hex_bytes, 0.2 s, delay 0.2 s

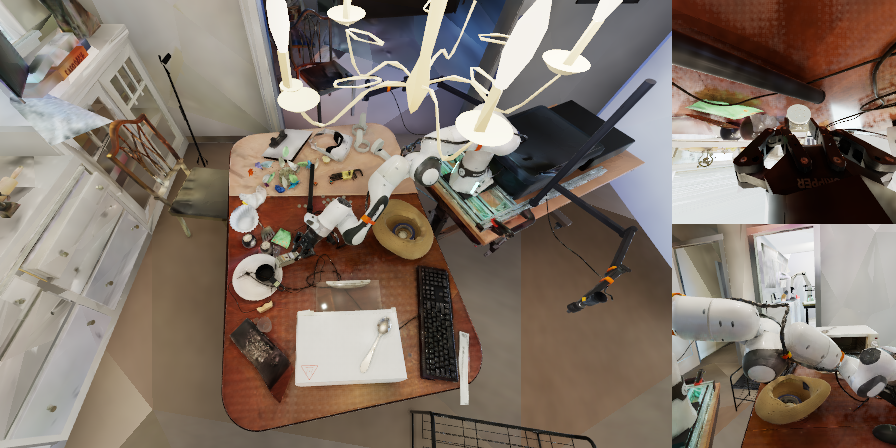R -189 1157 584, -67 63 -41, 52 0 -85, 40. Camera 1195, 0 84 55, 100 0 0

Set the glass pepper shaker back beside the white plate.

8117FB8068008008005AE
